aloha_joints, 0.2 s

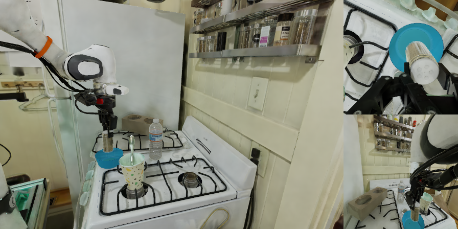R joints 2 -23 28 -153 14 131 4, 342 189 173, -1 -2 -100, -25 97 -2, 42. Camera 254 -528 482, 46 84 -30, 88 -46 5
[0.031, -0.397, 0.494, -2.672, 0.238, 2.292, 0.062, 0.48]

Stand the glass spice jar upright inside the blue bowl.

[0.034, -0.402, 0.495, -2.683, 0.266, 2.317, 0.087, 0.02]
